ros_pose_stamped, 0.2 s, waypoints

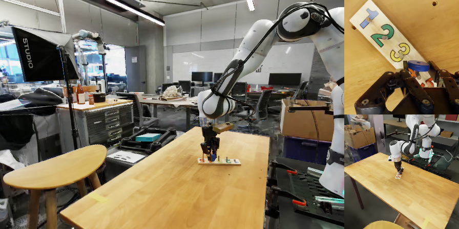R 497 -16 36, -17 5 -98, 26 97 0, 38. Camera 244 809 445, 50 -84 -21, -86 -51 0
pose: {position: {x: 0.4969, y: -0.0165, z: 0.0355}, orientation: {x: -0.131, y: -0.988, z: -0.011, w: 0.087}}
gripper: {position: 0.0379}

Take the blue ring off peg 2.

pose: {position: {x: 0.4919, y: -0.0166, z: 0.0439}, orientation: {x: -0.131, y: -0.987, z: -0.010, w: 0.087}}
gripper: {position: 0.0005}
